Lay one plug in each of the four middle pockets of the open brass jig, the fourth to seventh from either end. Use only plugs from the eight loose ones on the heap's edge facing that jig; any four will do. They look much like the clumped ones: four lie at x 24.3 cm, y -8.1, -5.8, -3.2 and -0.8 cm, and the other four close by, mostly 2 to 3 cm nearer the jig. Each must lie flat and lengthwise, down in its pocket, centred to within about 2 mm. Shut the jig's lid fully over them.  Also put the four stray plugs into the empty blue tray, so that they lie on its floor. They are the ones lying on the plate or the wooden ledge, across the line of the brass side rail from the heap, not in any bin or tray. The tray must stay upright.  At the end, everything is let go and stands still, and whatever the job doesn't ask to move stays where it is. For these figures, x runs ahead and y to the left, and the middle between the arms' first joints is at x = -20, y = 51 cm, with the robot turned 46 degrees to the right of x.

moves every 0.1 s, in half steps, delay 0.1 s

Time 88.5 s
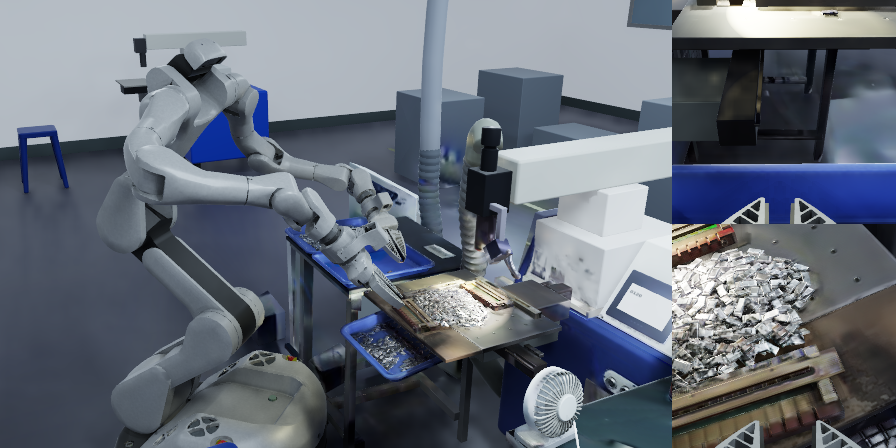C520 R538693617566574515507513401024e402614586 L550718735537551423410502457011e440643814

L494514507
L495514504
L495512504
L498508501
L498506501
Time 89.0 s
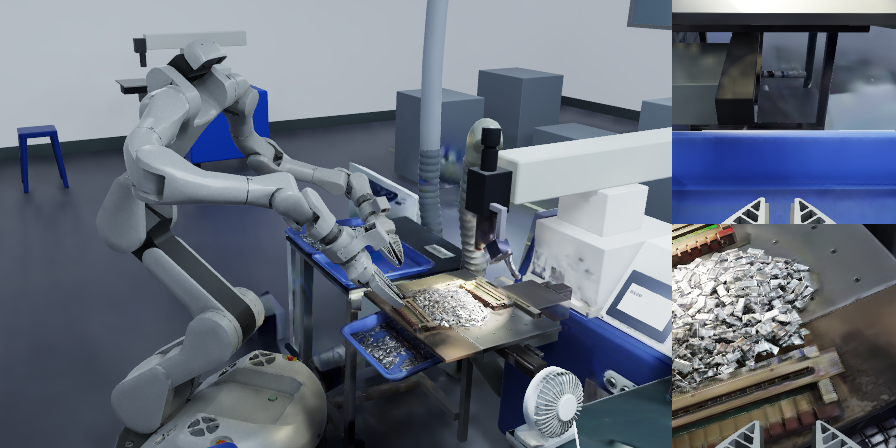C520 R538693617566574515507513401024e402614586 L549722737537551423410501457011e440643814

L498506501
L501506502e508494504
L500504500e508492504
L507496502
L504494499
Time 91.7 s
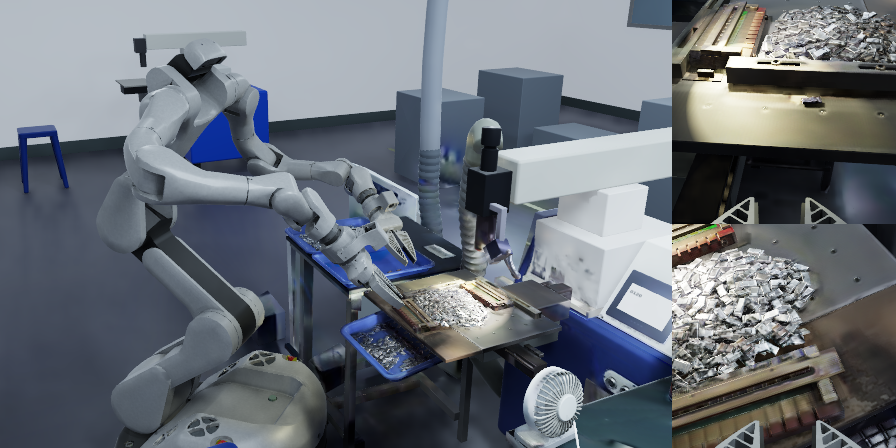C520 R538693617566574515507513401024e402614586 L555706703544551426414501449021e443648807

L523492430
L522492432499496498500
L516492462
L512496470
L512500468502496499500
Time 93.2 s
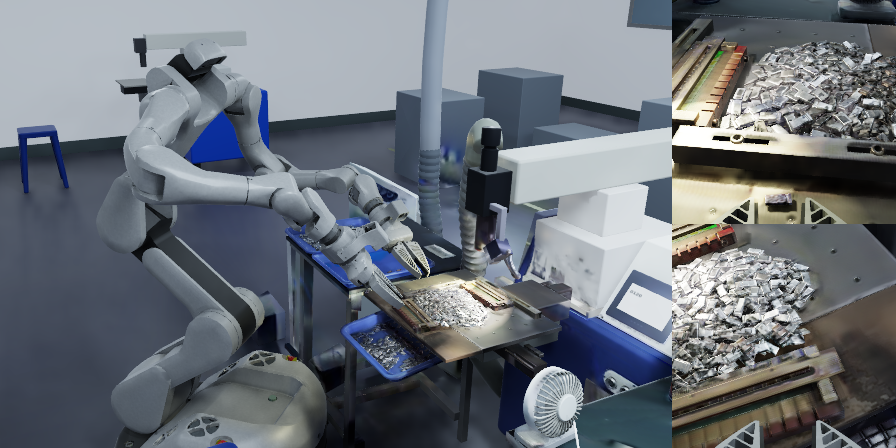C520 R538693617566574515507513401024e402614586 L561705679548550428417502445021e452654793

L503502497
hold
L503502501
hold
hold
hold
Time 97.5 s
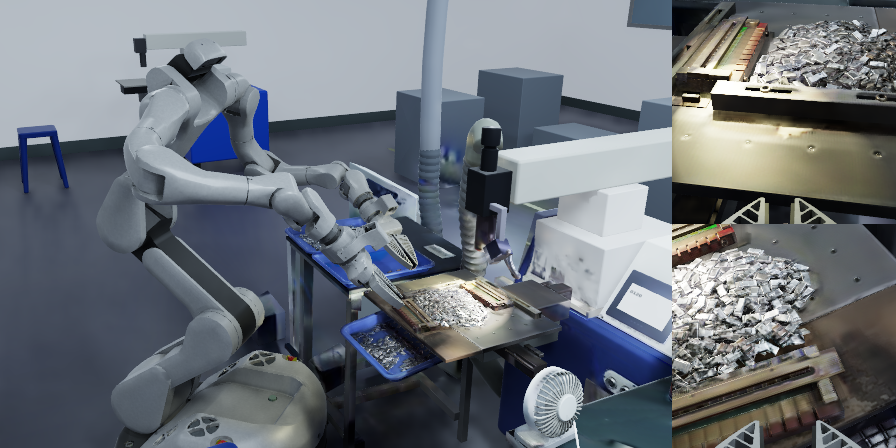C520 R538693617566574515507513401024e402614586 L554705698550551430418502443011e439651804

L455508557
L455508557
L455508557
L456510554
L457518552
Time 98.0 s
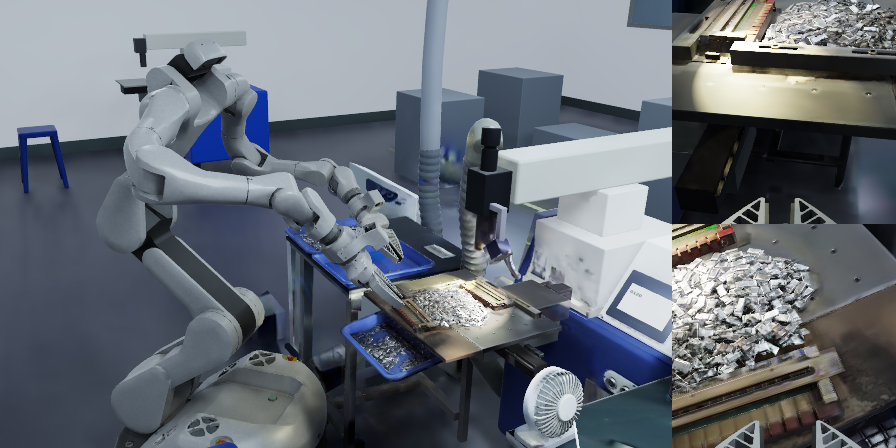C520 R538693617566574515507513401024e402614586 L545707714550551430418502443011e427647812

L458528554
L462532552
L468538541
L476538528
L484532521
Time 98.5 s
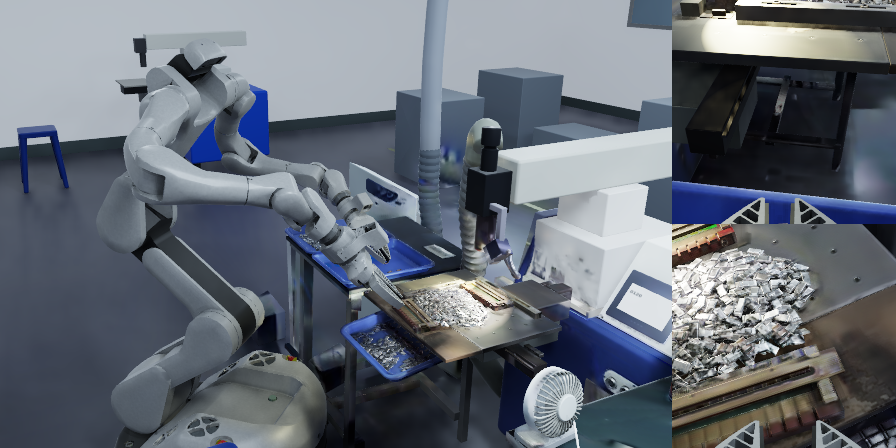C520 R538693617566574515507513401024e402614586 L537715726549551429417502444011e419643816

L489526517
L491518512
L493516509
L494514507
L493512505
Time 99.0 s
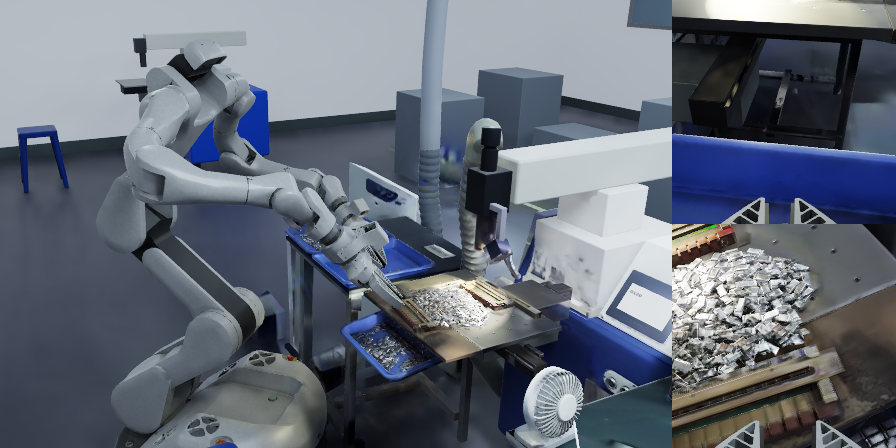C520 R538693617566574515507513401024e402614586 L536720729549551429417502444011e418643816

L494510502
L494510502
L494508502
L496508501
L496506501
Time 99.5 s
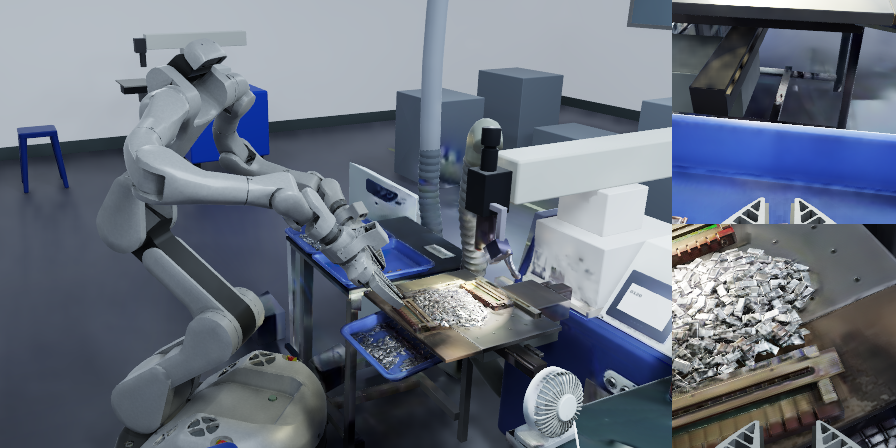C520 R538693617566574515507513401024e402614586 L535723730549551429417502444011e418644816

hold
hold
L499498496
L499498496
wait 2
L498482488500506500514
L494466479501514502500
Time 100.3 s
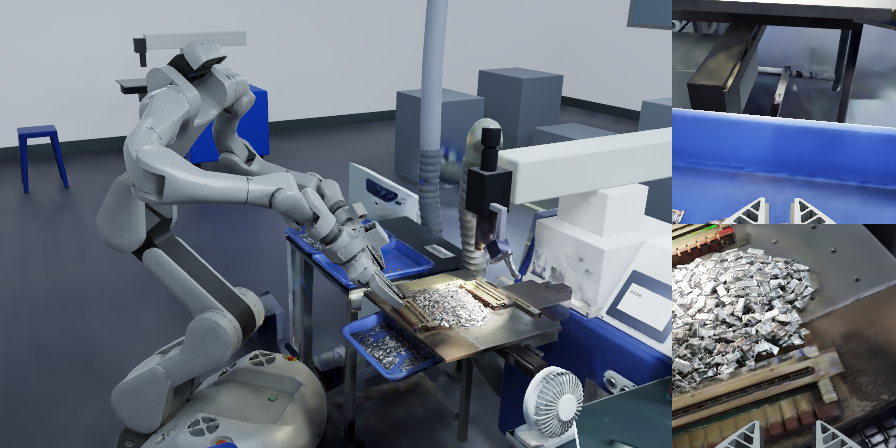C520 R538693617566574515507513401024e402614586 L534723730548551428416502445014e419643816

L493442464503522501500
L495426453504528499492
L492430437504534499491
L492438426504536499495
L494456426502532499500
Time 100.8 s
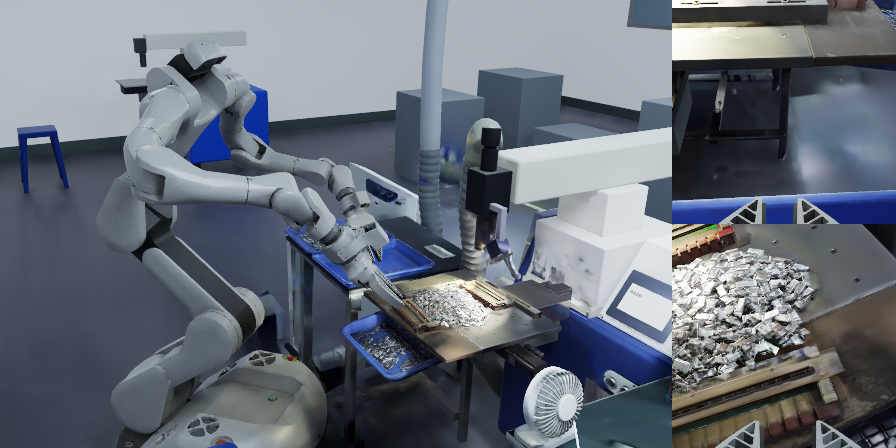C520 R538693617566574515507513401024e402614586 L529710716528554420405501468014e430640819

L498472426501526497500
L501484438502522499500
L501486440504522499500
L502488435503522497500
L502488435503522497500
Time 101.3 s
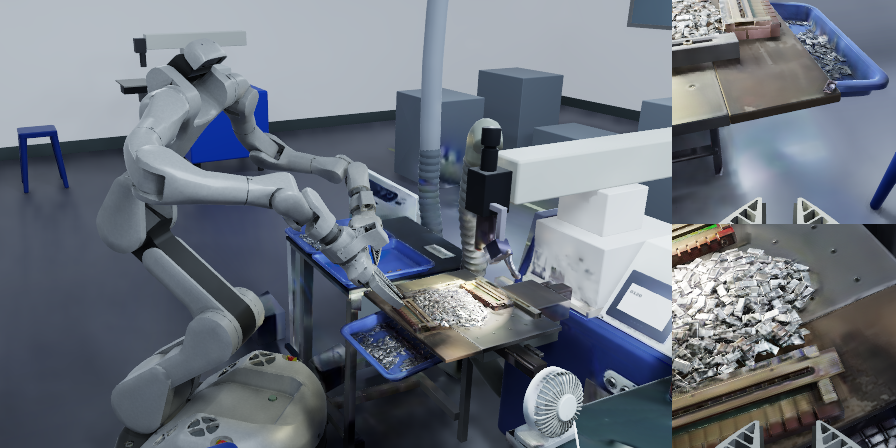C520 R538693617566574515507513401024e402614586 L525707699509555417400501490014e447639814

L503488433501522497500
L504486430501524497500
L506484434501522497500e578486463
L508482442501518497500e571482468
L514482457501514497500
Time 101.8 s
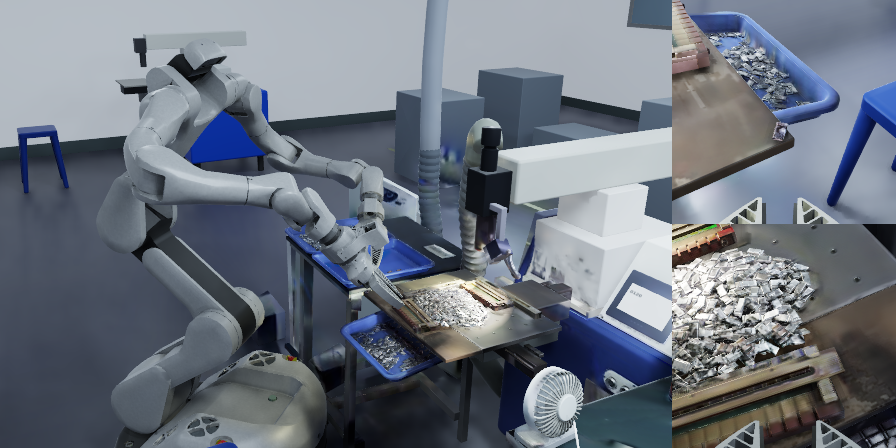C520 R538693617566574515507513401024e402614586 L521707683492557418401501510014e463639806

L510484462499512498500
L507488468499510498500
L506492475499508498500e533482486
L505492479499506498500e531478493
L512490487
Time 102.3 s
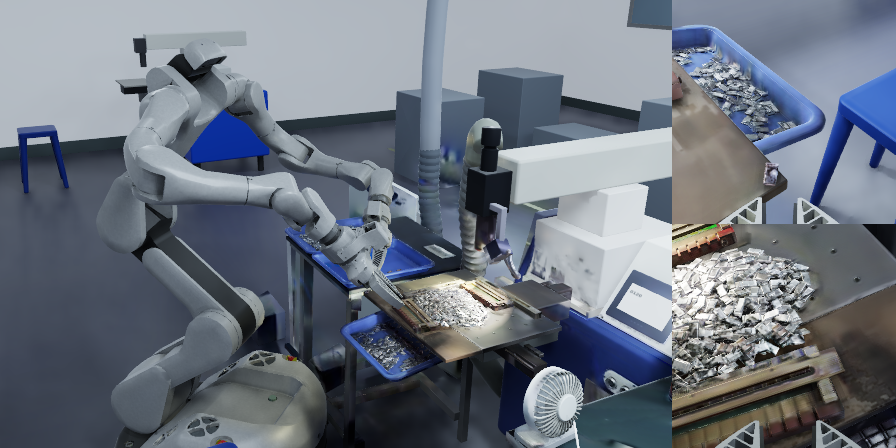C520 R538693617566574515507513401024e402614586 L520707675484558420402501520014e472637800

L510490488499502498500
L504494488500504500500
L502494487e521482494
L503494486499504498500e522480496
L510492492
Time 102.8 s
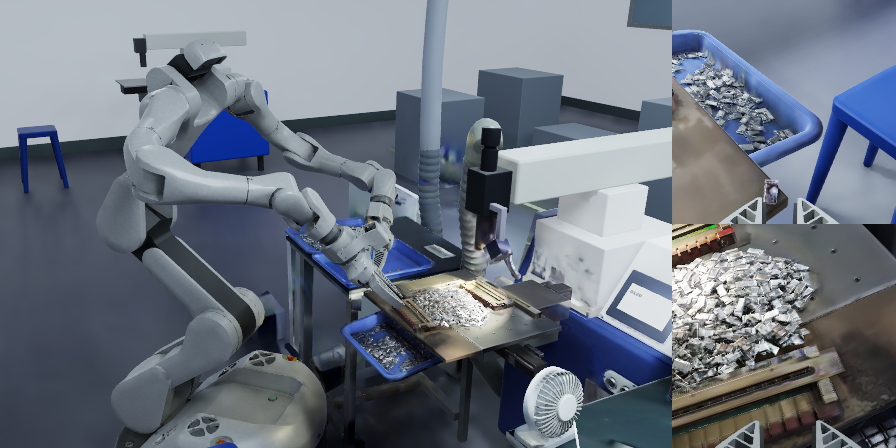C520 R538693617566574515507513401024e402614586 L520706672482558421403501523014e476635798

L509492495
L505494496
L504494499
L504496499
L504496499
L504496499
L502496499
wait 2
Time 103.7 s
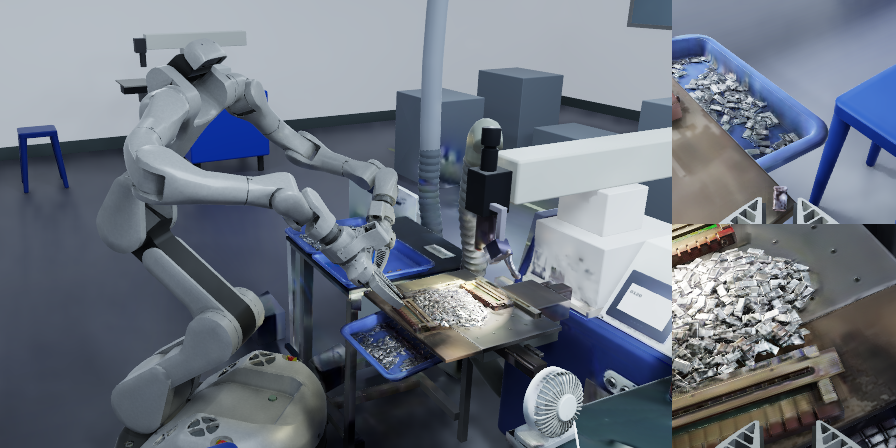C520 R538693617566574515507513401024e402614586 L521705672482558420403502523014e477634797

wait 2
L497504486
L494508477
L494508479
L498508484
L499510485e512492491
L498510488e514490493
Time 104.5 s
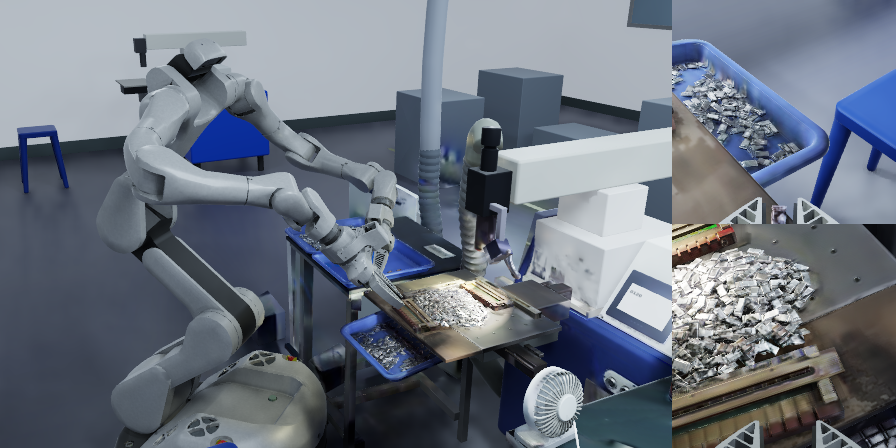C520 R538693617566574515507513401024e402614586 L518707667482557420403501523014e478635796

L506504493
L504504492
L499506492
L499508492
L499510492
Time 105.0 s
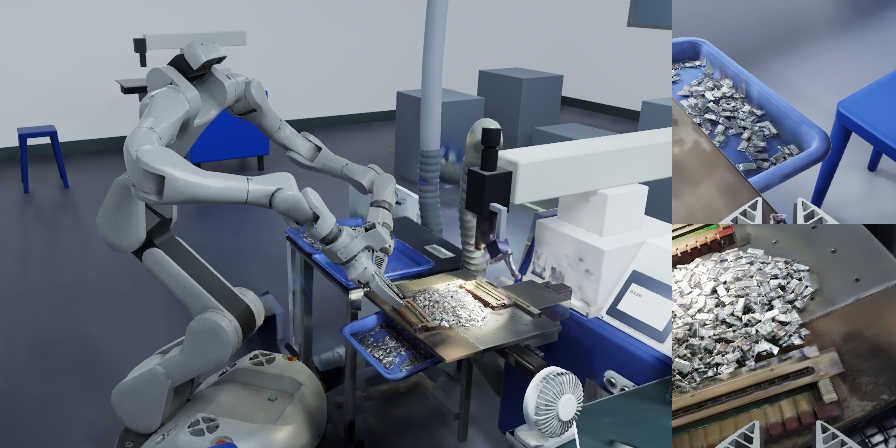C520 R538693617566574515507513401024e402614586 L519708665482557420403501523014e479634794

L501508496
L501504497
L502504499
L503504501
L501504502
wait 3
L500502500502500499495
L500502500502500499495
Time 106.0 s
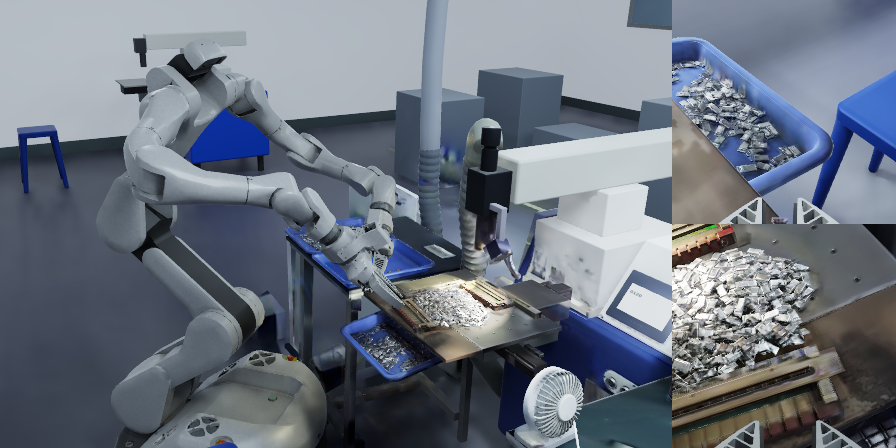C520 R538693617566574515507513401024e402614586 L519709664482557420403502523012e479634794

L501504502502500499495
L501504502500500500495
L503502501500500500495
hold
hold
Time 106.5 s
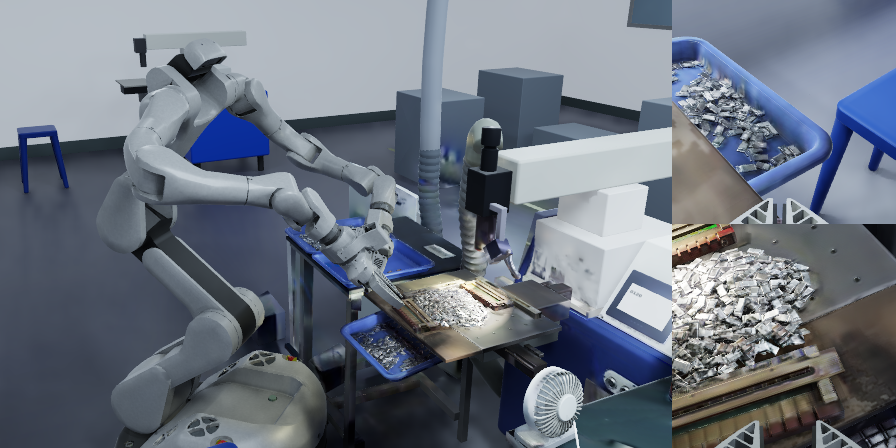C520 R538693617566574515507513401024e402614586 L519709664482558420403502523003e479634794

hold
L501494502501500502507
L501486502
L493478522500498500500
L486470543500494500500
L484488566501486502500
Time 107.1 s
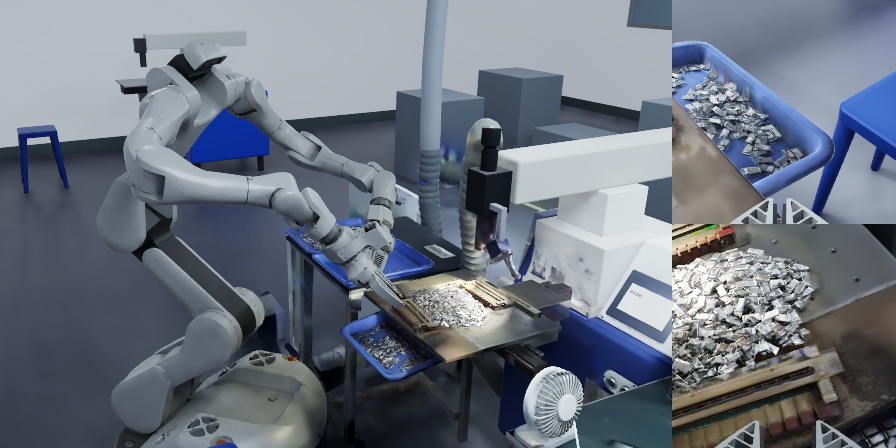C520 R538693617566574515507513401024e402614586 L519705668484558420402503521003e477632799

L486504578501482502500
L483514576501482504500
L484516574501480504500
L487516575501478504500
L485522580501478504500
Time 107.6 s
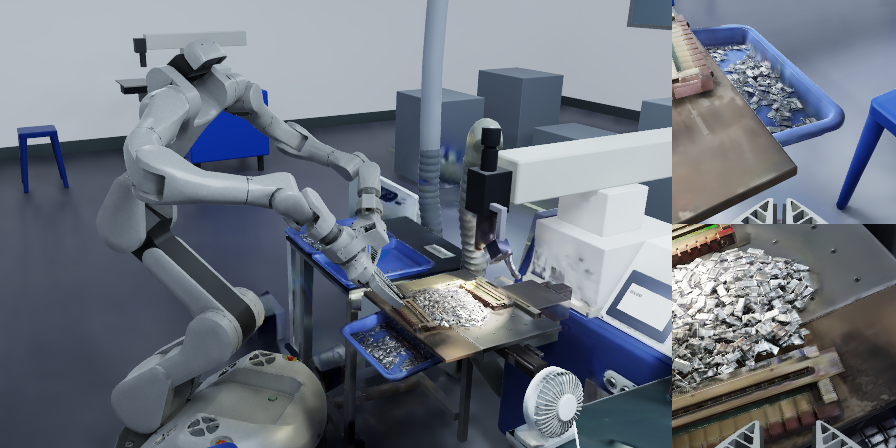C520 R538693617566574515507513401024e402614586 L521704685500557418400503502003e465627814

L480518550501488504500
L479518548501488504500
L494508560499480503500
L487516575501478504500
L477520547502488506500
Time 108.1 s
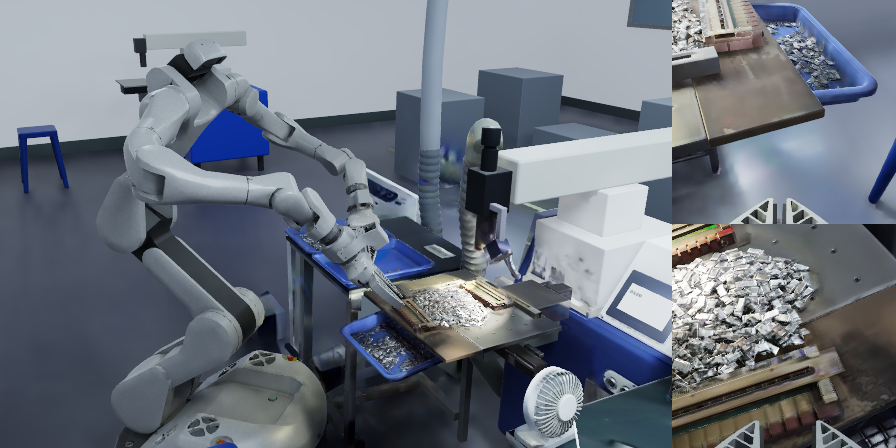C520 R538693617566574515507513401024e402614586 L523705701515558420401504485003e454620823

L473528544499490504500
L486524556499484503500
L482536568499482504500
L479528542499490504500
L478532527499496504500
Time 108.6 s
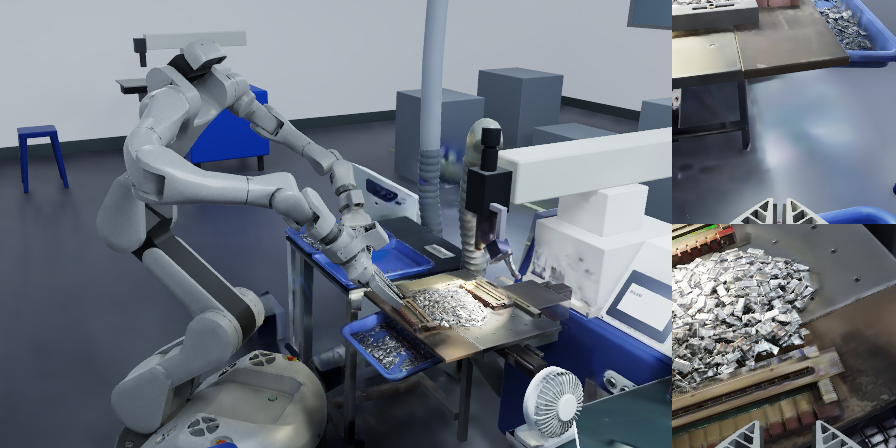C520 R538693617566574515507513401024e402614586 L521711713523558422403502474003e446617828

L486534526499496503500
L487536528e478518499
L487530522
L490520514
L491516510
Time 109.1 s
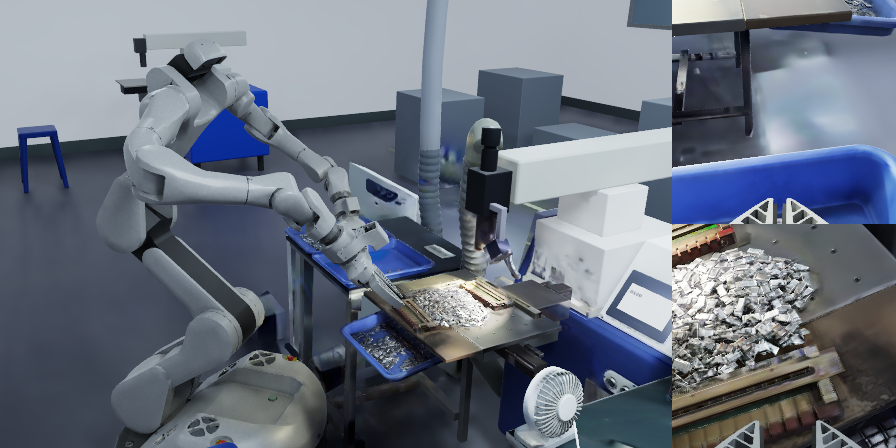C520 R538693617566574515507513401024e402614586 L519719719524558422404502472003e442619829

L492516507
L491514505
L495508504
L497506503
L497506503
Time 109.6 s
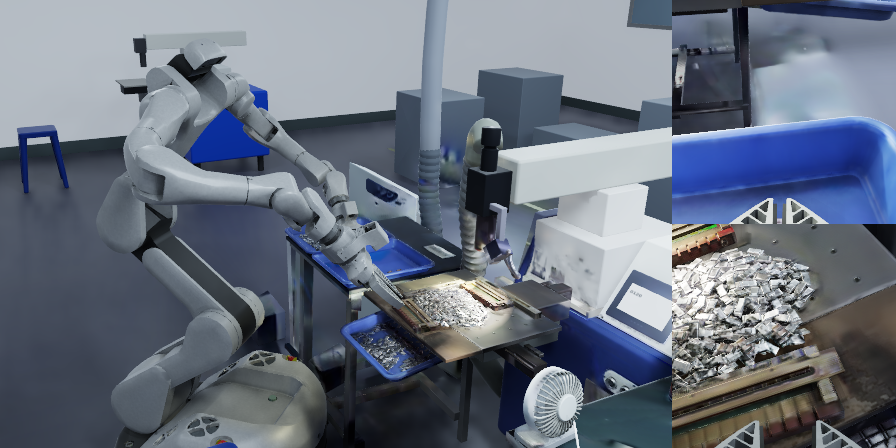C520 R538693617566574515507513401024e402614586 L517722721524559422404501472003e441621828

L498506501
L498504501
hold
hold
L499498496
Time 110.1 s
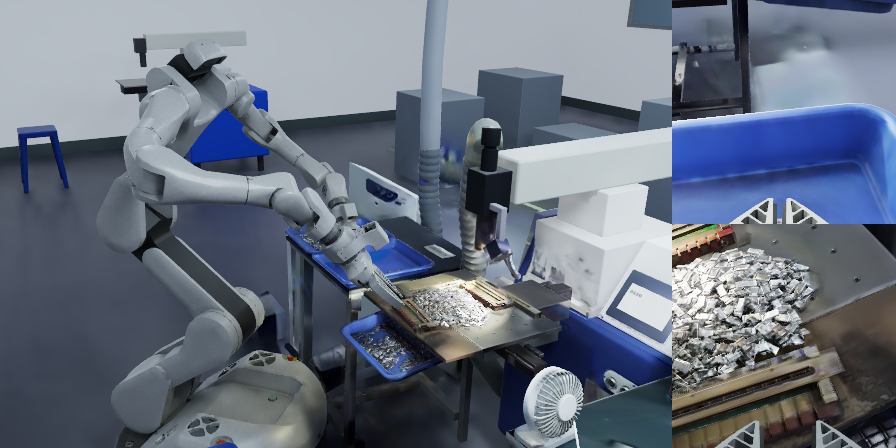C520 R538693617566574515507513401024e402614586 L517724722524558422404501472003e441621828

L499498496
hold
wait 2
L498482507500498500521
L496464512500496500521
L489456534501488502514
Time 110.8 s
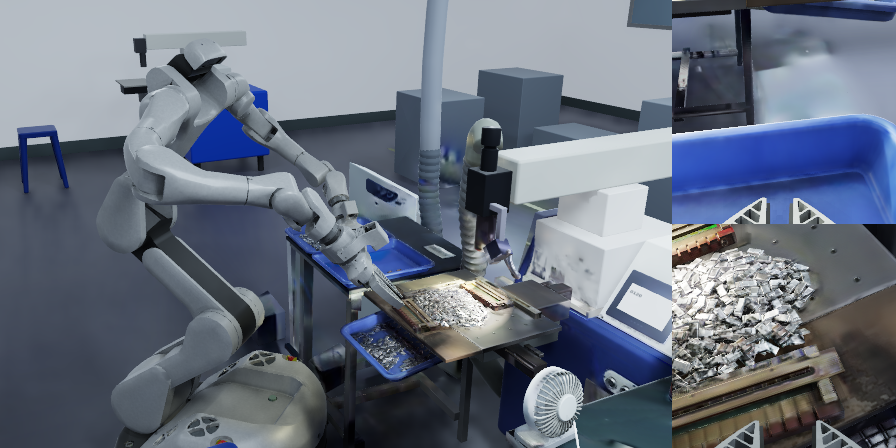C520 R538693617566574515507513401024e402614586 L519719723526557422404503471020e438619830

L488456554501480504500
L480474556502480506500
L476494545503482508500
L486496537502484506500
L489496529499486504500
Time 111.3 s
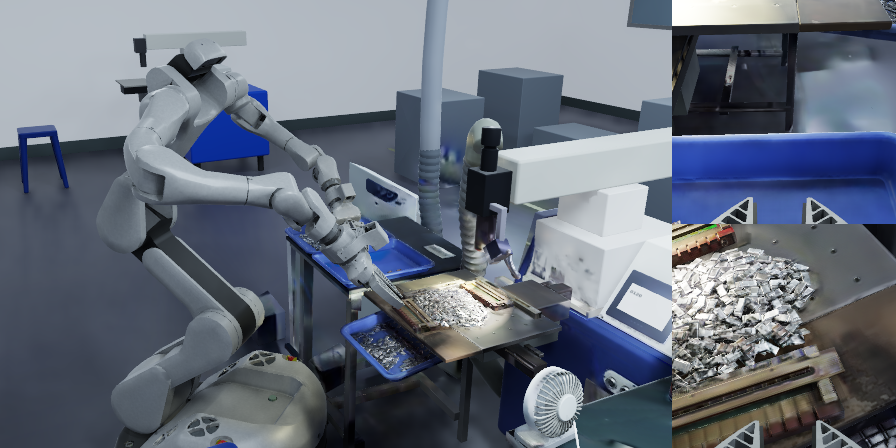C520 R538693617566574515507513401024e402614586 L520710734537559428410503456023e429610834

L491498522499488504500
L494498517501490502500
L497496514501492502500
L496498512501494502500
L497498510
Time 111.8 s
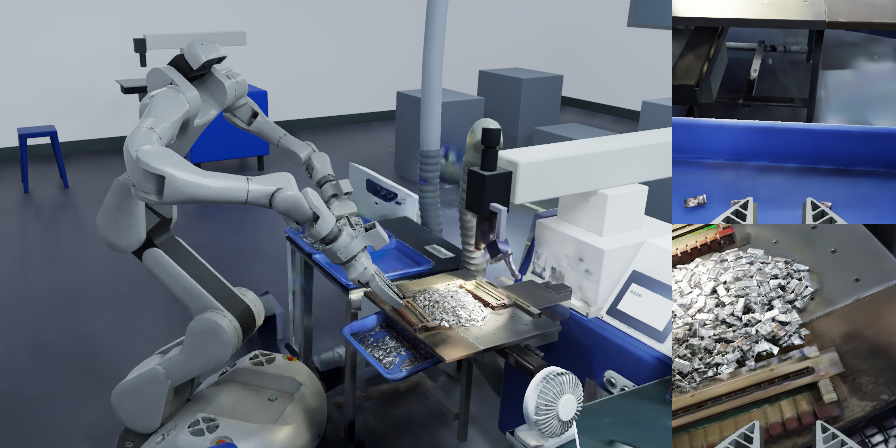C520 R538693617566574515507513401024e402614586 L520708739542559431414502450023e423608835

L497498510499496503500
L497496510499494503500
L495496510501494502500
L496498508
L497502503
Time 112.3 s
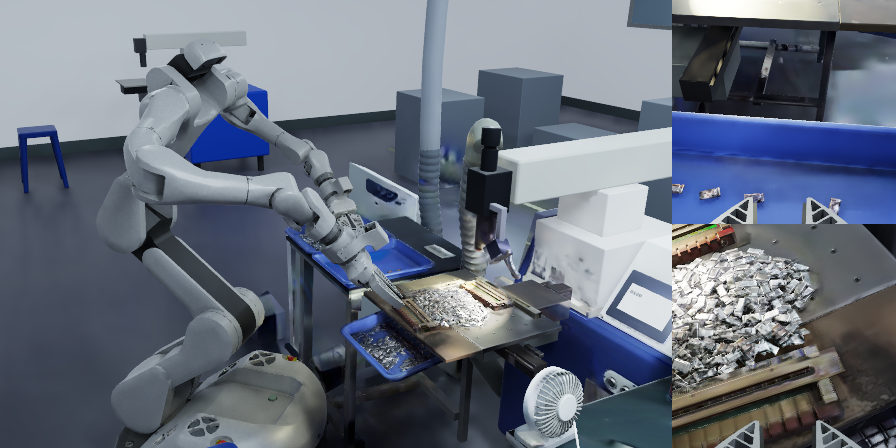C520 R538693617566574515507513401024e402614586 L520707741544559433415502447023e421608836

hold
hold
hold
hold
hold
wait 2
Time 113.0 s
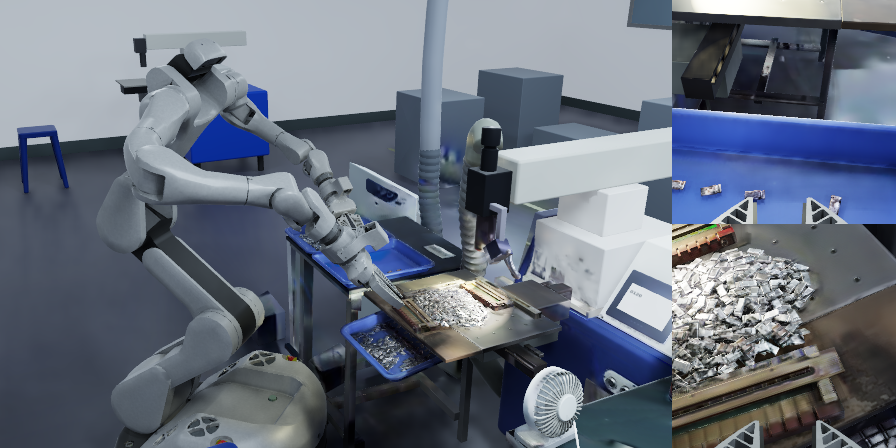C520 R538693617566574515507513401024e402614586 L520707741544560433416502446023e420607836

hold
hold
hold
hold
hold
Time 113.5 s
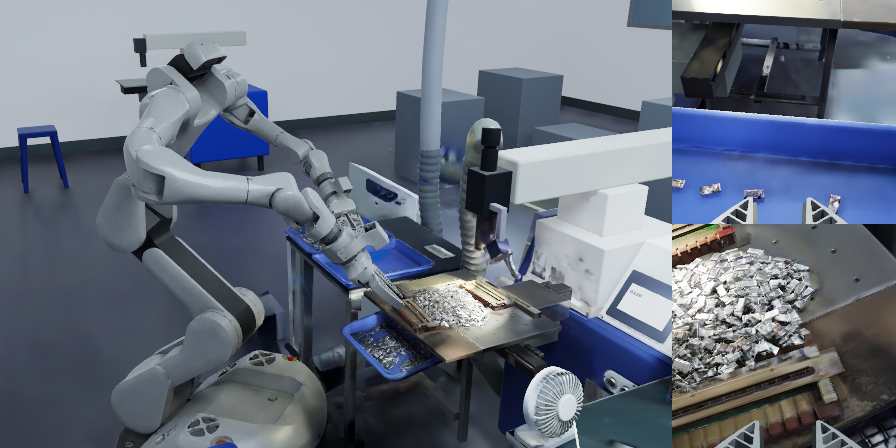C520 R538693617566574515507513401024e402614586 L520707741544560433416502446023e420607836

hold
hold
hold
hold
hold
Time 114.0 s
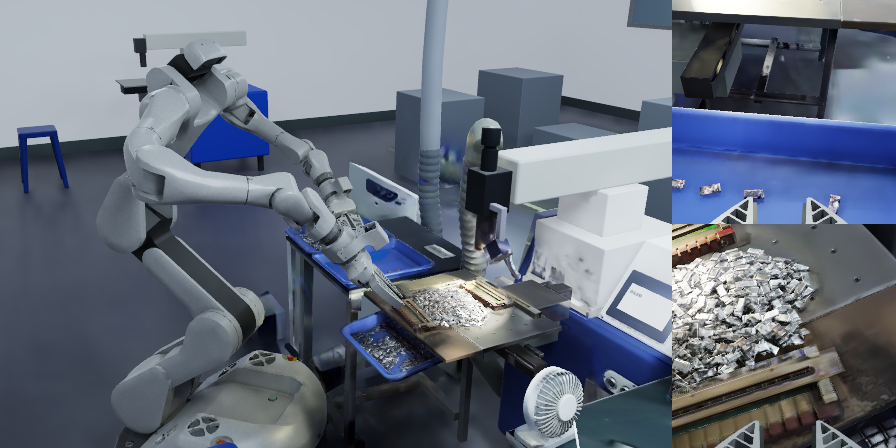C520 R538693617566574515507513401024e402614586 L520707741544560433416502446023e420607836

done
